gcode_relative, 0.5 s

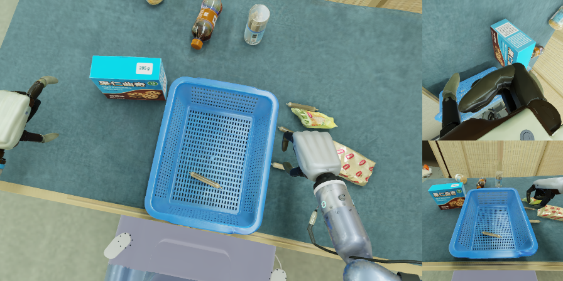R 379 -150 119, -14 60 -79, 97 26 3, 24, tips -28 101 109, -47 121 133, -43 83 84, -52 90 63, -65 85 49. L 360 367 181, 46 -52 -72, 86 4 52, 106, tips 14 67 141, 28 160 148, 27 82 90, 50 87 92, 55 81 62. Camera 223 10 805, 22 2 -97, 21 -98 3

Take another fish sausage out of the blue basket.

T1 G91 G1 X-12.3 Y68.4 Z8.4 A2.4 B0.6 C3.7 S35.6
T1 M100 (thumb) -0.5 -0.6 1.1
T1 M100 (index) -0.2 2.8 0.9
